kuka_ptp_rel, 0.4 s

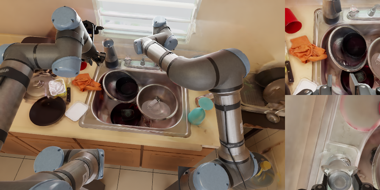R joints -62 -133 -70 -68 87 104, 730 -88 197, 2 -6 -100, -97 -24 0, 42. L joints -84 -66 -114 -70 88 5, 420 213 472, 34 0 -94, 1 -100 1, 31. Camera -125 -44 1070, 55 3 -83, 10 -100 3

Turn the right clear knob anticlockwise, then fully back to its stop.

R: PTP_REL {A1 0.04, A2 -0.45, A3 1.11, A4 -1.38, A5 -0.03, A6 7.76}
R: GRIP(41.4)
L: GRIP(31.1)
